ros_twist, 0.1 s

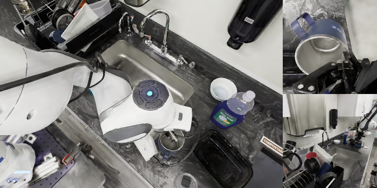R 446 -354 127, 20 -10 -98, 28 96 -4, 5. Camera 242 -416 781, 35 30 -89, 65 -76 0

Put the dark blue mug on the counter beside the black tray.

twist: {linear: {x: 0.000, y: -0.006, z: -0.051}, angular: {x: 0.00, y: 0.00, z: 0.00}}
gripper: {position: 0.000}
